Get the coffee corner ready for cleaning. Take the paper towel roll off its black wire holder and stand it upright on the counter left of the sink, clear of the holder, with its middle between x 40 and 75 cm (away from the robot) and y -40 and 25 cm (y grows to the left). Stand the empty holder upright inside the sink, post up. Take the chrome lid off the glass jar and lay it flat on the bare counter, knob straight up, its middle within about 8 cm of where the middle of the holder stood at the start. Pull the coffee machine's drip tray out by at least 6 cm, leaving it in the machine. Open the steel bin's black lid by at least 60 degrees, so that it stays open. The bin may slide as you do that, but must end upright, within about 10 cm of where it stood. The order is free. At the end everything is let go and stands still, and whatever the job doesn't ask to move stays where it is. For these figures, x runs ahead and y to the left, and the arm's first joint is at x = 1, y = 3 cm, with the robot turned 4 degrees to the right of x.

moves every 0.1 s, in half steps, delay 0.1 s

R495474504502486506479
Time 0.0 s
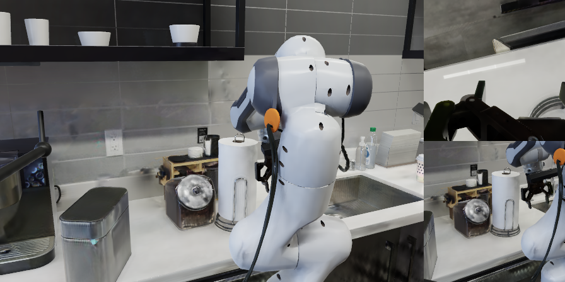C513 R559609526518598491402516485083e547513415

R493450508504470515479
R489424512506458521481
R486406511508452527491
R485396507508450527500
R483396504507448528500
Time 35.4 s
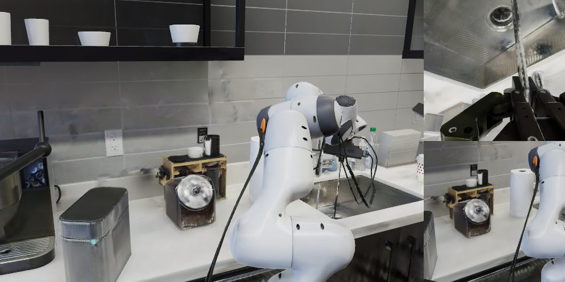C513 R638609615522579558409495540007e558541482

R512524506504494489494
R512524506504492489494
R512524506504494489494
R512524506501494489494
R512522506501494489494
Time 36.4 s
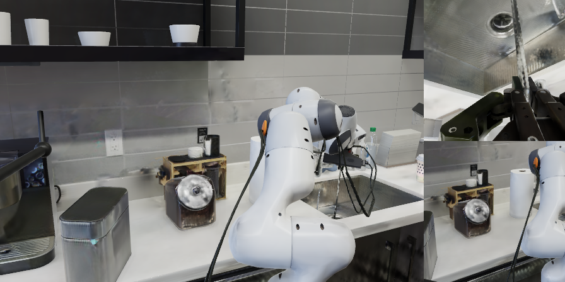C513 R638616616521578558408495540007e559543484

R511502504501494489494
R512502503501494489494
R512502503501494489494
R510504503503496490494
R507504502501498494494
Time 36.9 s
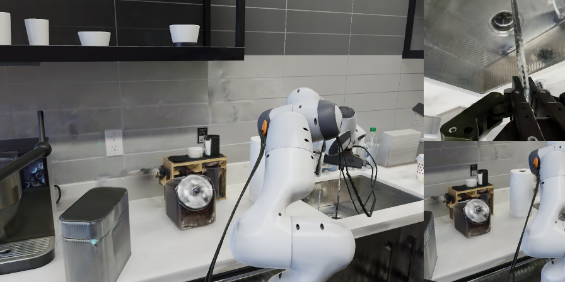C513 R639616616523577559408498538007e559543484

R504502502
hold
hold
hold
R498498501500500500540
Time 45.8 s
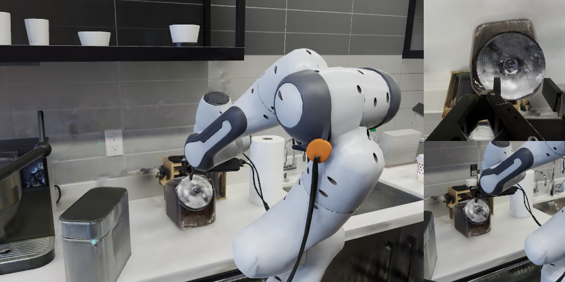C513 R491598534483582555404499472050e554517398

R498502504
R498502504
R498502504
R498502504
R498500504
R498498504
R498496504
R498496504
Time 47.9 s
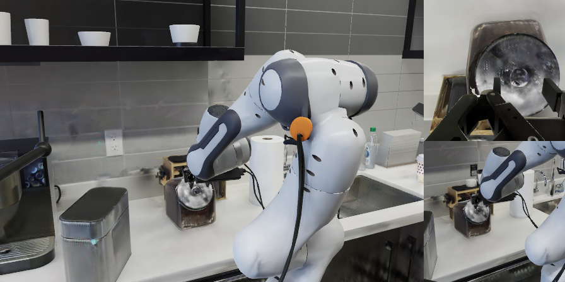C513 R490610543479582553406499466050e549513414

R487534531
R488532530
R492522522
R495512517
R500502513503498498460
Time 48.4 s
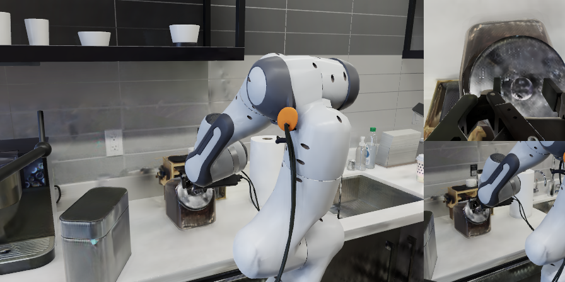C513 R487617547479583552406498465050e545513422

R502496509504498499460
R502494506504498499460
R500498503503498498463
R501500502502498499472
R502500503502498499474
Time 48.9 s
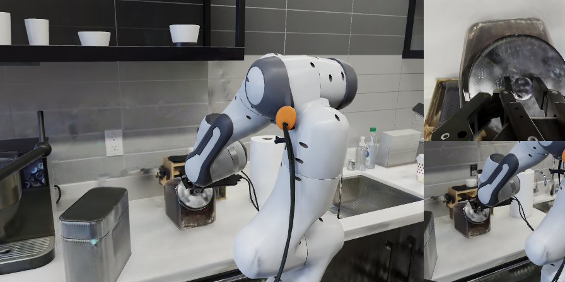C513 R487616548478582553406498465027e545513423

R502500503502498499474
R502500503502498499474
hold
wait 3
R507492492
R511482481
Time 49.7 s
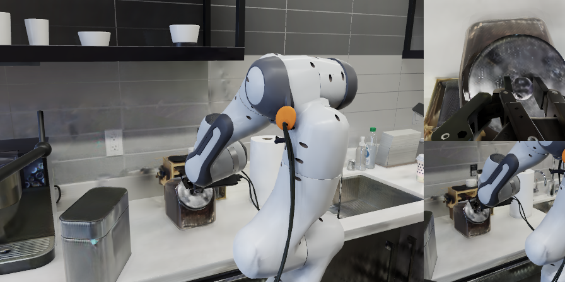C513 R487616548479582553407499464027e545513422

R517468463
R522454447
R522456447
R521460453
R516468462
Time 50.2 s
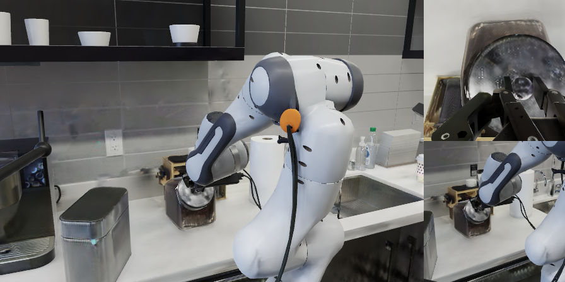C513 R489613545479582553407500463027e547513418

R512476470
R510486471
R509494473
R506494475
R502492480
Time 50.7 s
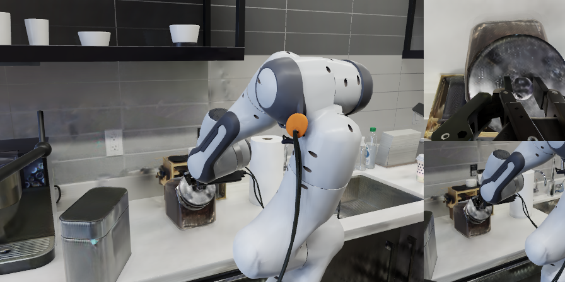C513 R490611543479582553407500463027e549513414

R498494488
R498496494
hold
R497502502
R497504505
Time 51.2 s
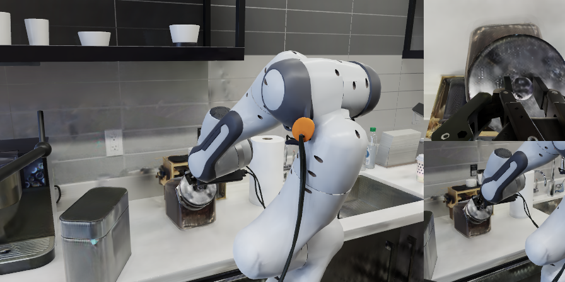C513 R491610541478582553407499464027e551514411

R497504505
R497504505
R497504505
R497504505
R497502505
R497502505
R497498505
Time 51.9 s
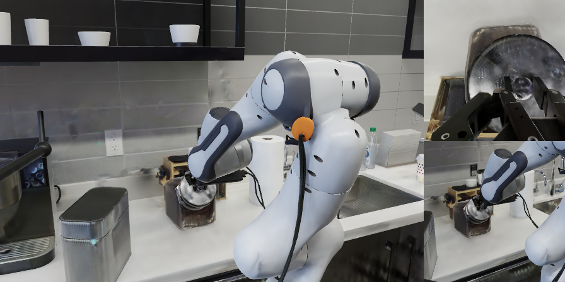C513 R491610541479582553407499464027e551514412

R497496505
R497496505
R497496505
R498498504
hold
hold
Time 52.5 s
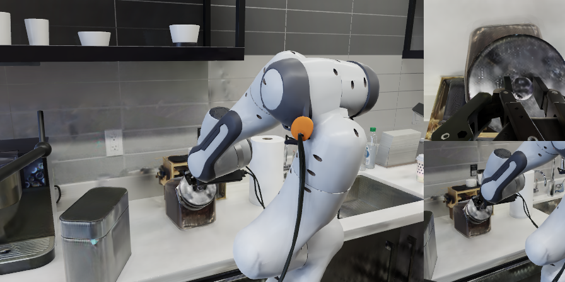C513 R490610541479582553407499464027e551514412

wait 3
R528500493
R556502483
R574502477496502498490
R580502469492500496490
R567500462479500493490
R553498460470500491490
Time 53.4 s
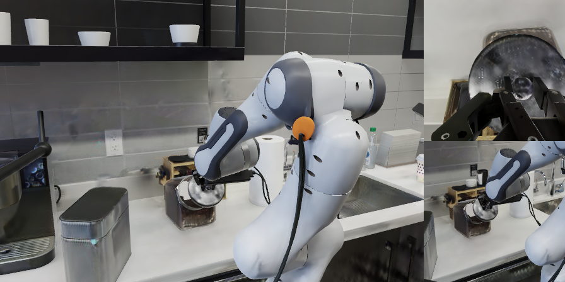C513 R500611541481584551406498467027e553514411

R534496465462500487490
R521490475458500485490
R513490484452500485490
R510494490449500484490
R507500499446502484490
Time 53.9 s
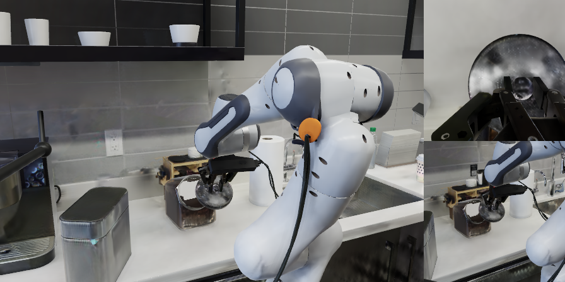C513 R504610536488595528404497471027e554514413

R508504507445502482490
R510510513447502481490
R514512517448502483490
R517516522452502485490
R523518525456502487490
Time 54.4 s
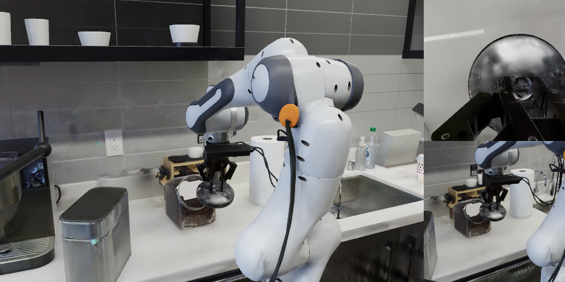C513 R505612536498600498403497475027e546513427

R531522529462500487490
R536524533466500489490
R547532539473500491490
R552540553479500493490
R562554565486500496490
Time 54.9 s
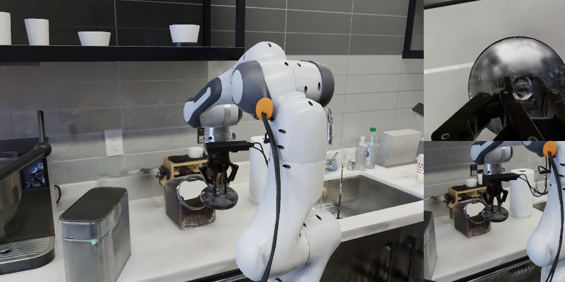C513 R510616539503598479403498477027e538515442

R567564574489500496490
R569570580492500496490
R568572582495500497490
R563572583496500498490
R562570584496500498490
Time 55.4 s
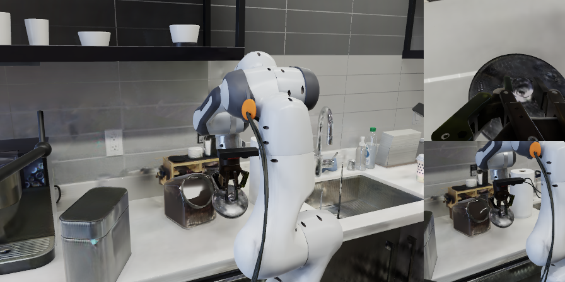C513 R521626549505596474403498477026e534520455

R562570584
R563562573496500498490
R551540551
R545532543496500501490
R539524536
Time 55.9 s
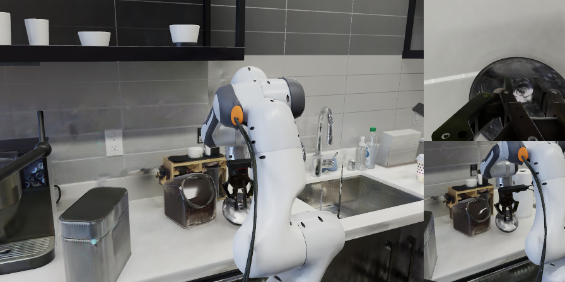C513 R529638561506596473402500478026e530527467

R540530527
R539532517494498499490
R535538508493498498490
R530540502493498498490
R526542497493498498490
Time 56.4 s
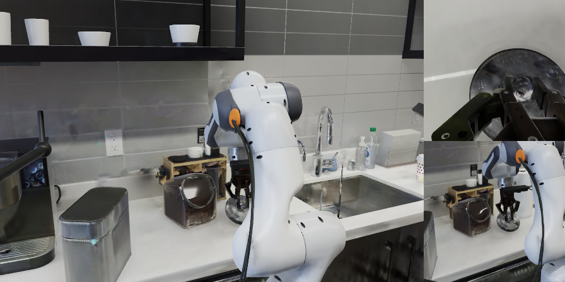C513 R531640565505596473402499478026e530530471

R525542496494498499490
R525540496
R523536497
R522534498
R520526497
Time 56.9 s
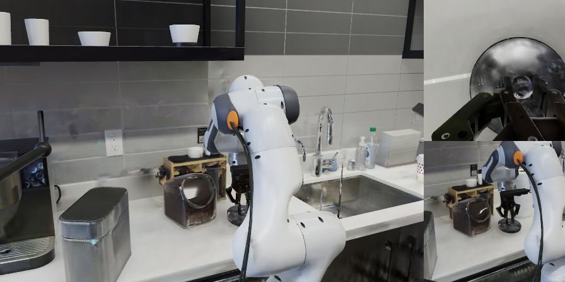C513 R532645565507596472402500478026e529532473

R517520496
R517514496
R517512496
R517510496
R516510495
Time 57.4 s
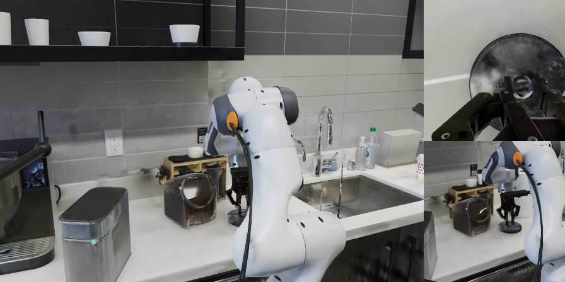C513 R533647565507596471403500478026e529533474

R512508496
R506506495
R501506494
R499506496
R499506496
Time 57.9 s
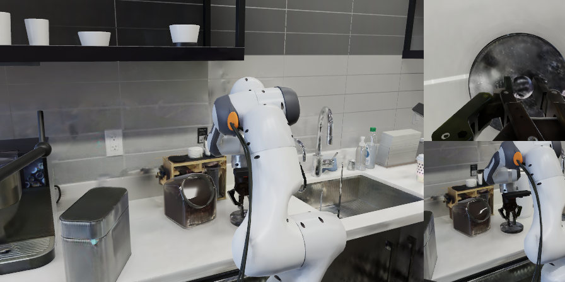C513 R534647565506596471403499478026e530533475

R499506496
R499506496
R499506496
R499506496
R499506496
R499506496
R499506496
R499504496500500500523
R499502496500500500523
R499502496500500500523
R499500496500500500514
R499470498500500500505
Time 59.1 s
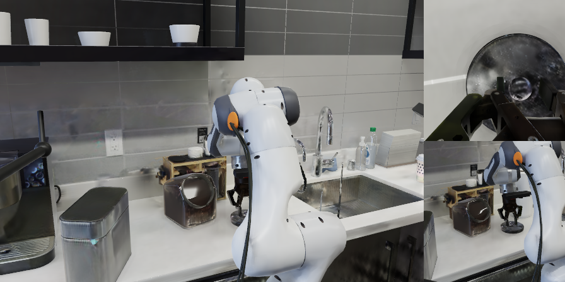C513 R534648564506595471403499477049e530533474

R499442498
R498418494501496502536
R496394488504492502536
R496378475505484503534
R496372463508478504524
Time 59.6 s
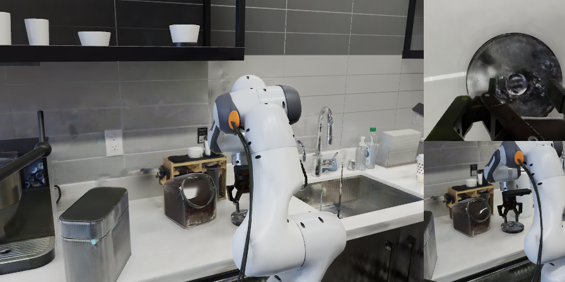C513 R534641566505596474403498475069e531530471

R496374450510474503515
R495380440511472504505
R496386434511470504500
R496390434511470504500
R496392434514470504500
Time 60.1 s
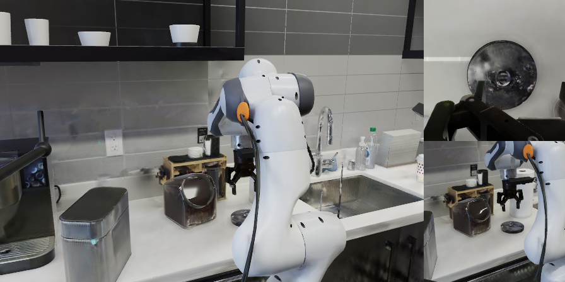C513 R532624561504598481409496459084e535522458

R496394437514468504500
R497396438514468504500
R497396438517468505500
R498398440517470505500
R498400440517470505500
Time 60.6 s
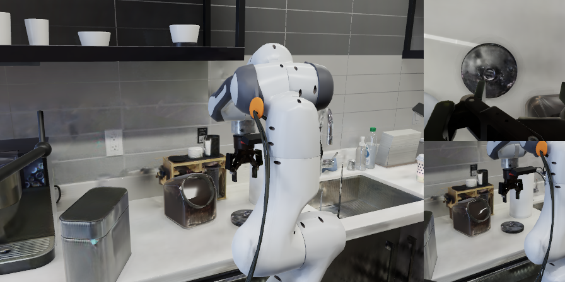C513 R531608554501600490419495442084e541516443

R498400440517470505500
R499402442517468505500
R501426450511478501500
R504450461507486499500
R506472469503492498500
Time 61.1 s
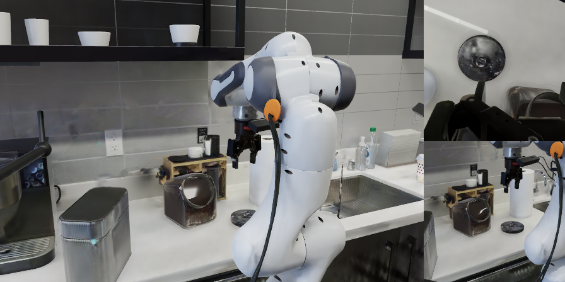C513 R529594548498600499429498430084e546513431

R507484477
R506488482
R506486485
R504484486
R506486488
